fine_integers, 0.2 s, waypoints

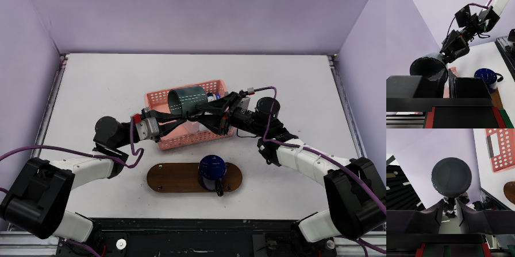R 304 -13 263, 45 89 -6, -32 10 -94, 35. L 291 38 246, 24 -95 18, -87 -30 -40, 6. Camera -167 0 952, 52 1 -86, 0 -100 -1
30369,-1273,26283,-14961,6429,-980,3536,29145,3793,24604,10805,-12806,18011,643

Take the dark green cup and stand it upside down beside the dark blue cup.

30461,-1184,26290,-14883,6423,-969,0,29173,3816,24601,10775,-12804,18015,0
